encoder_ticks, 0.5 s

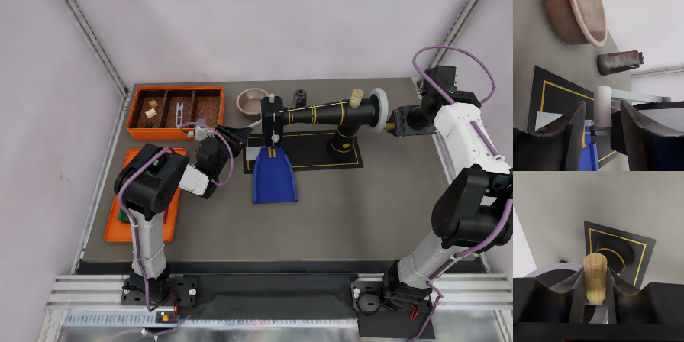R joints -9 100 88 -49 2 79, 435 -343 165, 46 -10 -88, -89 -5 -45, 20. L joints -22 119 46 65 -3 -71, 472 89 83, 93 -33 -16, 3 -36 93, 38. Camera -100 10 858, 49 4 -87, 2 -100 -4
1948,3189,3055,1491,2075,2947,20,1797,3405,2575,2783,2018,1243,38

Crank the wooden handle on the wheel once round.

1973,3388,3297,1477,2084,2978,7,1795,3407,2571,2787,2022,1241,38
